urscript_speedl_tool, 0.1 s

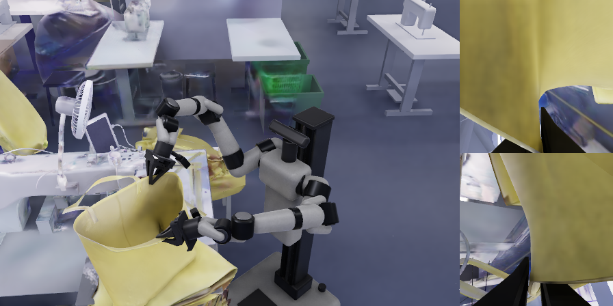R -256 816 1034, -37 80 -48, 57 -21 -79, 10. L -201 865 831, -92 39 7, 35 88 -32, 6. Base. Camera 1517, 0 56 83, 100 0 0

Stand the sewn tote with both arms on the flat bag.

speedl(in_tool([-0.007, -0.010, -0.001, 0.03, -0.01, 0.01]), a=5) # right
rq_move(255) # right
speedl(in_tool([0.000, 0.000, 0.000, 0.00, 0.00, 0.00]), a=5) # left
rq_move(255) # left
set_base([0.000, 0.000, 0.00])
